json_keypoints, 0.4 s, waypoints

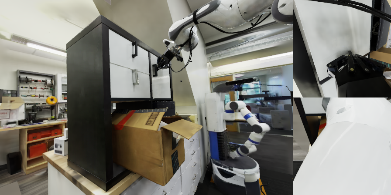R 772 -216 608, 81 -10 -57, -56 11 -82, 1. Camera 367 522 356, 57 -82 6, -82 -57 -5
{"arm": {"points": [674.0, -203.2, 676.2, 777.5, -216.8, 616.1, 765.8, -214.5, 599.1]}}

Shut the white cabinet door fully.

{"arm": {"points": [684.1, -209.5, 664.2, 785.8, -226.8, 602.0, 774.1, -224.8, 585.6]}}
